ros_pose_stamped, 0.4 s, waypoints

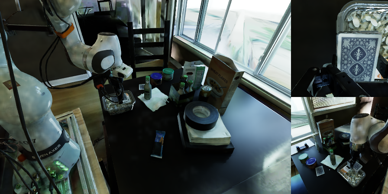R 325 179 110, 1 0 -100, 16 99 0, 66. Camera 152 -407 626, 38 66 -65, 86 -51 -1
pose: {position: {x: 0.3255, y: 0.1786, z: 0.1098}, orientation: {x: 0.079, y: 0.997, z: 0.002, w: 0.004}}
gripper: {position: 0.0658}

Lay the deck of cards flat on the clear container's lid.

pose: {position: {x: 0.3308, y: 0.2124, z: 0.0949}, orientation: {x: 0.074, y: 0.997, z: -0.002, w: 0.000}}
gripper: {position: 0.0261}
